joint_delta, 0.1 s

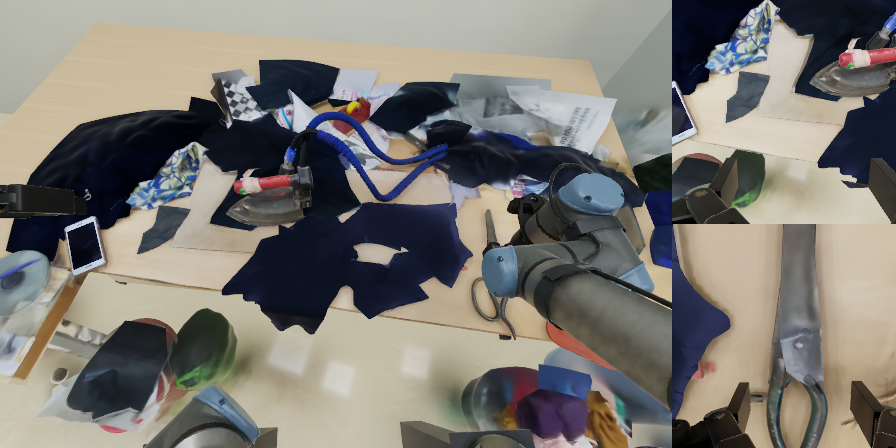R joints -87 -96 -131 -43 90 10, 413 -414 46, -1 0 -100, -13 -99 0, 69. L joints -45 -54 -111 -85 69 41, 378 363 418, 47 -3 -88, -1 -100 3, 87. Camera 153 -4 760, 48 -1 -88, -3 -100 -1

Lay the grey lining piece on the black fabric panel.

R474576541384500474499
